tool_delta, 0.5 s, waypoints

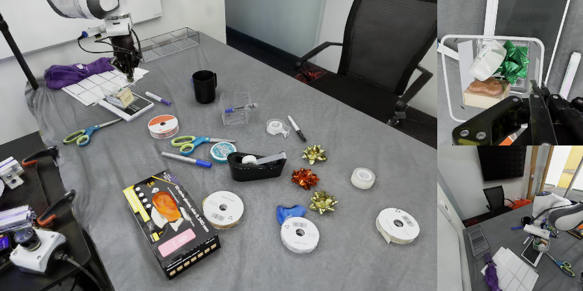R -343 490 921, -4 100 -7, 53 8 85, 3. Camera 608, -4 67 74, 100 5 0

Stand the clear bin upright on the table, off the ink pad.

R446389498501493423497
